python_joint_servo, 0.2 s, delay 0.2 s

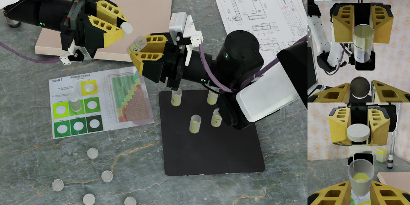R joints 28 119 49 80 -50 8, 356 26 169, 21 97 11, 98 -21 -2, 19. L joints -8 121 100 -69 84 -92, 361 56 224, -21 -97 -10, 98 -21 -3, 22. Camera -112 2 711, 55 -1 -83, 0 -100 1
right.servo_j([0.484, 2.083, 0.861, 1.402, -0.868, 0.147])
right.gripper.move(0.019)
left.servo_j([-0.141, 2.105, 1.748, -1.197, 1.470, -1.613])
left.gripper.move(0.022)

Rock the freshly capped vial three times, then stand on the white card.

right.gripper.move(0.000)
left.servo_j([-0.141, 2.100, 1.762, -1.203, 1.468, -1.604])
left.gripper.move(0.000)
